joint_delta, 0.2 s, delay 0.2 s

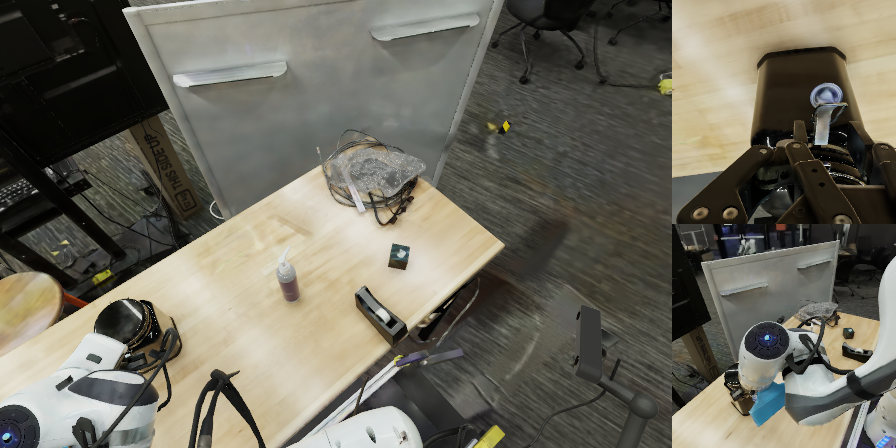R joints -18 -25 54 -156 -7 157 60, 417 218 162, 44 -14 -89, 31 95 0, 32. Camera 7 -6 946, 42 -35 -84, -64 -77 0

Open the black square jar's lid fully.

R486511491524498483489499
